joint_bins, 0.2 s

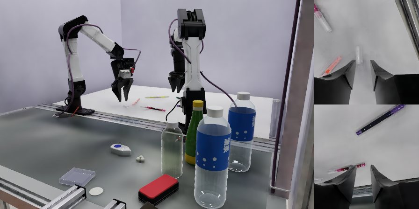R joints 32 106 86 -64 7 48, 291 -110 98, 15 -4 -99, -28 -96 0, 30. L joints -28 86 49 -54 34 90, 176 139 50, -27 -50 -82, -89 46 1, 31. Camera -770 -561 325, 85 45 -26, 47 -88 0

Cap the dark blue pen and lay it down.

123 137 137 116 149 188 88 128 128 128 128 128 128 95
